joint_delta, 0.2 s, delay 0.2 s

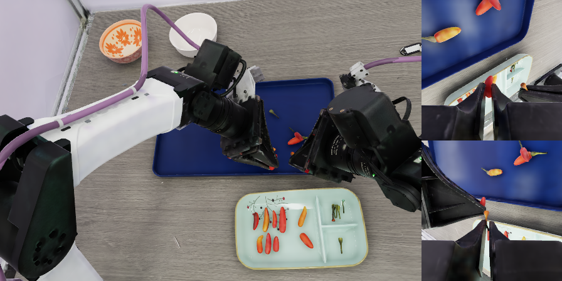R joints 44 89 50 -4 -1 55, 272 3 102, 52 53 -67, 0 -78 -62, 4. L joints -26 105 69 -33 29 -33, 286 53 71, 6 -57 -82, 0 -82 57, 8. Camera 0 0 704, 44 22 -87, 10 -97 -20

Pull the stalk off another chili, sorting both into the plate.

R534405452325545480496 L385393419489356399498
